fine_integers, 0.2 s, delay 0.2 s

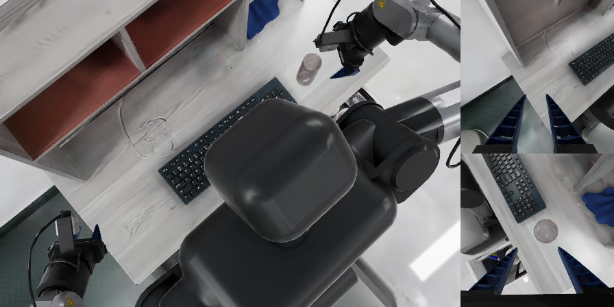R 215 -443 147, 16 33 -93, 88 -47 -2, 81. L 284 320 199, 51 -36 -79, -57 -82 0, 38. Camera 48 69 1246, 14 -12 -98, -66 -75 0
21503,-44325,14728,-24942,-14846,-4547,8066,28382,32037,19856,26646,-8396,9216,3798

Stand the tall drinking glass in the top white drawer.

24124,-43144,16543,-25324,-14665,-4539,7951,28382,32039,19855,26655,-8394,9212,3818
